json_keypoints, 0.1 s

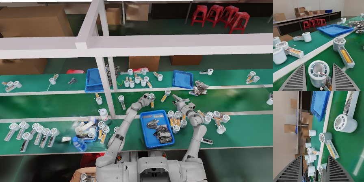R 663 -301 153, 88 29 -38, -36 -12 -93, 64. L 767 -108 63, 72 -55 -43, -64 -76 -10, 72. Camera -121 78 1242, 63 -2 -78, -2 -100 1
{"right": {"points": [557.8, -335.2, 198.2, 678.4, -295.5, 191.8, 648.4, -305.8, 114.0]}, "left": {"points": [681.3, -41.7, 114.2, 737.9, -142.7, 58.4, 797.0, -73.0, 67.8]}}

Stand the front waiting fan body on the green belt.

{"right": {"points": [557.8, -335.2, 198.1, 678.6, -295.5, 192.4, 648.2, -306.0, 113.3]}, "left": {"points": [662.9, -27.1, 138.1, 719.3, -128.1, 82.1, 778.6, -57.9, 91.3]}}
